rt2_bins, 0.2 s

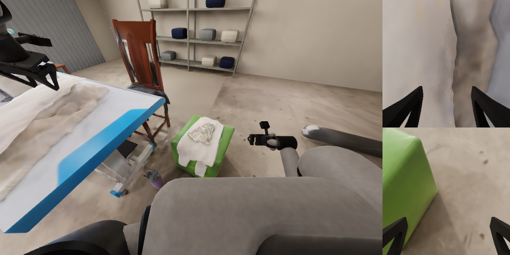R 498 -371 -291, 67 1 -74, 0 -100 -1, 89. L 403 532 122, 22 26 -94, 9 -97 -24, 54. Base. Camera 62 61 277, 69 -1 -72, -1 -100 0

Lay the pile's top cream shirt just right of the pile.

0 128 128 128 128 128 128 3 128 127 128 128 128 128 103 128 128 128
